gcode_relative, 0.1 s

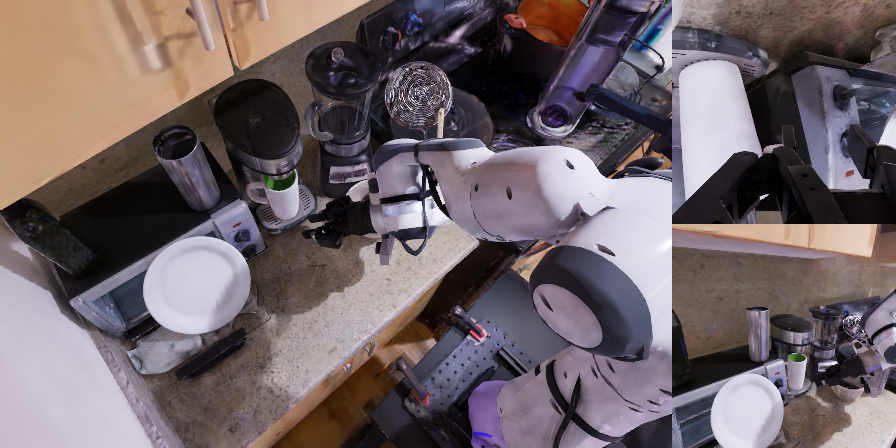R 565 36 132, 67 55 -49, -52 83 22, 44. Camera 202 303 1006, 33 -32 -89, -70 -72 0

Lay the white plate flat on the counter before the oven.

G91 G1 X-4.6 Y11.6 Z-0.5 A1.7 B1.3 C1.3 S44.3
